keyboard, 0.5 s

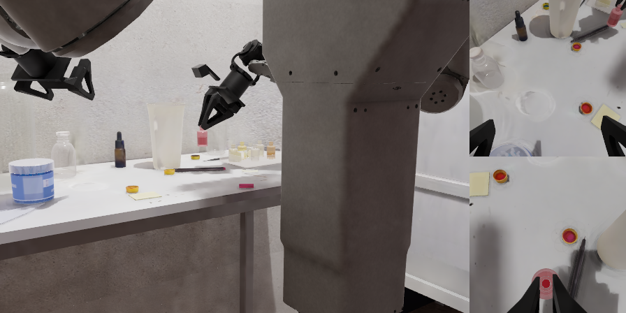R -72 122 1124, -60 75 -29, -44 0 90, 10. L -315 42 913, 25 62 75, 95 0 -31, 89. Camera 245, 0 18 98, 100 0 0

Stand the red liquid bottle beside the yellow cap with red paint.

R> a40 s44 q4 x10
